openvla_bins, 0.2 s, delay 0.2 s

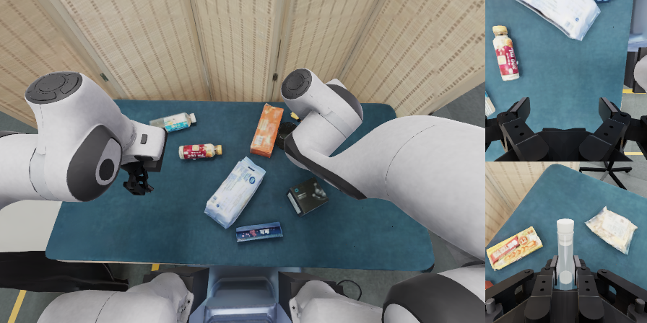R 278 -119 742, 52 13 85, 42 82 -38, 18. L -239 29 595, 3 39 92, -5 92 -39, 85. Camera 865, -2 -39 -92

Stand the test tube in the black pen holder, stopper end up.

124 119 129 132 136 126 1 128 128 128 128 128 128 255
